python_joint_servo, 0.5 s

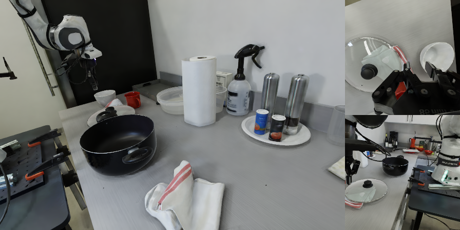R joints 20 20 15 -132 2 158 55, 451 348 156, 5 18 -98, 37 91 18, 42. Camera 250 -668 387, 51 74 -43, 79 -60 -9
arm.servo_j([0.352, 0.343, 0.266, -2.296, 0.028, 2.765, 0.951])
arm.gripper.move(0.042)

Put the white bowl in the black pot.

arm.servo_j([0.452, 0.468, 0.187, -2.178, -0.046, 2.787, 1.068])
arm.gripper.move(0.043)
